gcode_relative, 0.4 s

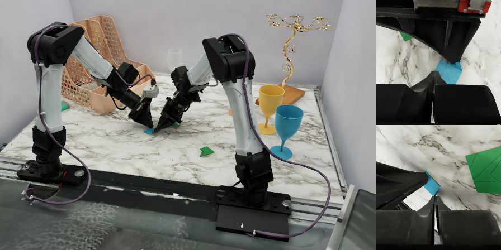R 285 46 21, 3 63 -78, 1 -78 -63, 0. L 305 80 21, 2 -79 -61, -100 -4 1, 0. Camera -641 -243 687, 81 16 -56, 19 -98 0

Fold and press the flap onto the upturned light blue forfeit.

T1 G91 G1 X0.1 Y6.3 Z-5.2 A0.1 B0.1 C0.8 S0.0
